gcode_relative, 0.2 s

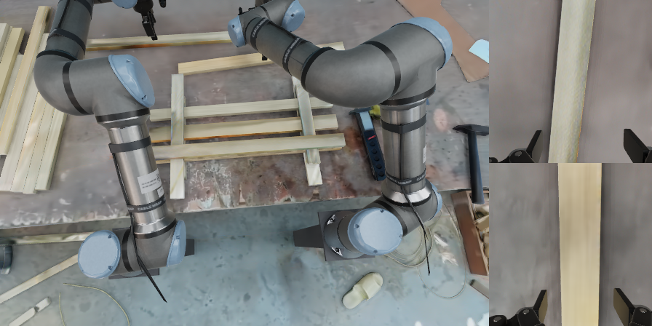R 729 -144 53, 0 0 -100, 100 7 0, 74. L 843 287 82, 0 0 -100, -100 -10 0, 87. Camera -3 -24 895, 30 -1 -95, -8 -100 -1

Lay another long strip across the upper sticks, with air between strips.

T1 G91 G1 X0.0 Y0.0 Z0.0 A0.0 B0.0 C0.0 S73.1
T2 G91 G1 X1.9 Y-3.5 Z-3.9 A0.0 B0.0 C-0.9 S87.6
